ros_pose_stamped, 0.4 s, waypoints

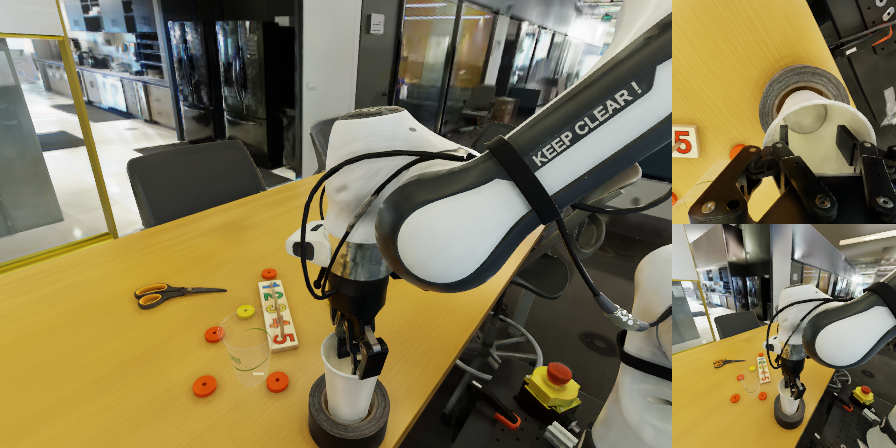R 328 160 116, -2 0 -100, -88 47 2, 52. Camera 112 459 516, 59 -68 -44, -74 -67 5
pose: {position: {x: 0.3279, y: 0.1603, z: 0.1161}, orientation: {x: 0.516, y: -0.857, z: -0.005, w: 0.011}}
gripper: {position: 0.0518}

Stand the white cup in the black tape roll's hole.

pose: {position: {x: 0.3297, y: 0.1593, z: 0.0992}, orientation: {x: 0.516, y: -0.856, z: -0.001, w: -0.001}}
gripper: {position: 0.0521}
